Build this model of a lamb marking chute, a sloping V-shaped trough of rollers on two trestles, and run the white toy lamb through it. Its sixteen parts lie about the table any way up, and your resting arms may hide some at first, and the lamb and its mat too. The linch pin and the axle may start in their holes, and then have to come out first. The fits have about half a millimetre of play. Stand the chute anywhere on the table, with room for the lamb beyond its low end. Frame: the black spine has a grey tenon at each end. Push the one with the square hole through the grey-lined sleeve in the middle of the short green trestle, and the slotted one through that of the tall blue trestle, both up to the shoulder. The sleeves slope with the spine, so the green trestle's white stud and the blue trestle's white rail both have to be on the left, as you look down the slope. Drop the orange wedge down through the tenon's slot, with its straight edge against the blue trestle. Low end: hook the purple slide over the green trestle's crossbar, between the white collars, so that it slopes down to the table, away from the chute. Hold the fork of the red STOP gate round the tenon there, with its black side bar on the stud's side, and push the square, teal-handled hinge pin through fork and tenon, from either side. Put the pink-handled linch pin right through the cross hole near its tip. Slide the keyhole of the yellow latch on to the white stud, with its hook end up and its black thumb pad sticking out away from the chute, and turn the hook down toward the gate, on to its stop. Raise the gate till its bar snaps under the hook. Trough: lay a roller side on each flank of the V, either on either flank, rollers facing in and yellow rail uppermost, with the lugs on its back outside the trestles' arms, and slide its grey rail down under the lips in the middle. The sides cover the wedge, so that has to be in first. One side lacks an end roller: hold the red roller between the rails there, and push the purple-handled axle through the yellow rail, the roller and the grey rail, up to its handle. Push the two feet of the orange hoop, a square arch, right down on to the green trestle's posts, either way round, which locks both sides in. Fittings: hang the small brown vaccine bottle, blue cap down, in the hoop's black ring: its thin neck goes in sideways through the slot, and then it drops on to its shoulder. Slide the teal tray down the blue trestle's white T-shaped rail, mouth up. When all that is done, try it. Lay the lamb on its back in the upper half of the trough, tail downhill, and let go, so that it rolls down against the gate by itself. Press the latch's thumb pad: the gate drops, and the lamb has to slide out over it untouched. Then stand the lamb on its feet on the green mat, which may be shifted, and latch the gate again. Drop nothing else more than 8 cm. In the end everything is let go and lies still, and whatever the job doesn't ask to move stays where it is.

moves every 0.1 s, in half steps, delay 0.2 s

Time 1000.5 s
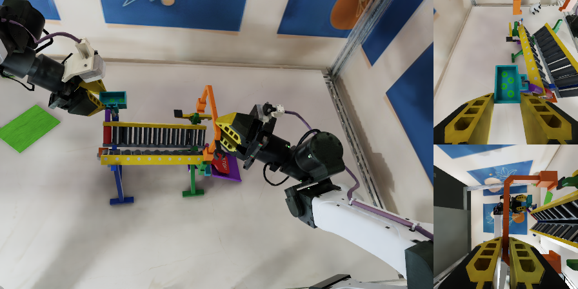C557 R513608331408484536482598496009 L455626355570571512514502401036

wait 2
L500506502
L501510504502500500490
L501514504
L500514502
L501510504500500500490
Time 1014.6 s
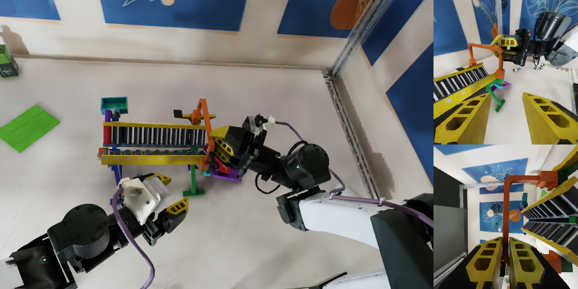C557 R511617330407485535483598497011 L499628307573517566567500426046

R500492500
R500488498
R500488498
R500488498
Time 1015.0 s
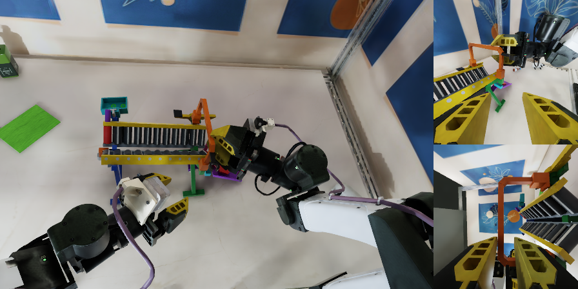C557 R511619331408487536484599495024 L499628307573517566567500426046

R500488498
R500488498
R500488498
R500490498
R500490498
R500490498
R500490498
R500490498
R500490498
R500490498
R500490498
R500490500
R500492500
R500494500
R500494500
R500494500
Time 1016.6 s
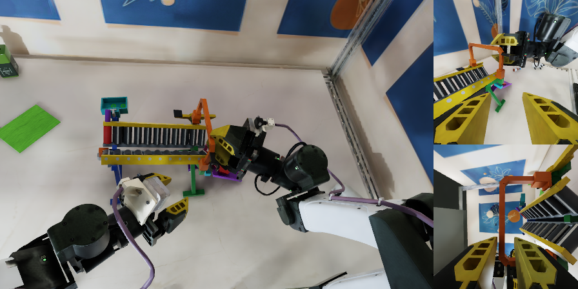C557 R511619330408486536483598495024 L499628307573517566567500426046

R500496500
hold
hold
hold
